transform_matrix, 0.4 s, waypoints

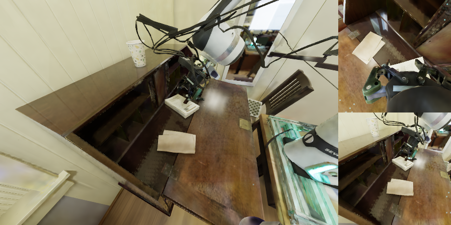R 576 -23 117, 41 40 -82, 77 -63 8, 88. Camera 413 412 454, 35 -64 -69, -90 -44 -5
matrix: 0.486 0.771 0.412 0.576 0.667 -0.632 0.396 -0.023 0.565 0.082 -0.821 0.117; gripper: 0.088

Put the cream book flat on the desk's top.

matrix: 0.710 0.503 0.492 0.655 0.412 -0.864 0.290 -0.071 0.571 -0.003 -0.821 0.073
